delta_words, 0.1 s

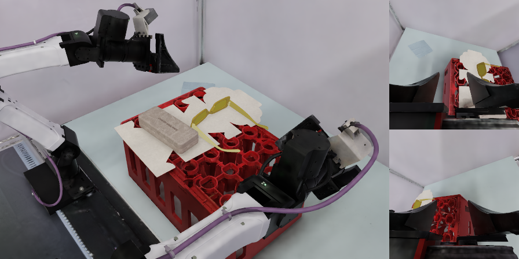R 251 515 527, 60 19 78, 62 50 -61, 87. L -75 510 873, 79 32 52, 61 -32 -73, 77. Camera 817, 0 65 76, 100 -1 0

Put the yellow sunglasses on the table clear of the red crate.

R left 41 up 2 away 8 tipnear 3 ccw 13 tipright 6 L right 13 up 7 near 23 tipnear 1 ccw 3 tipleft 6 close 6
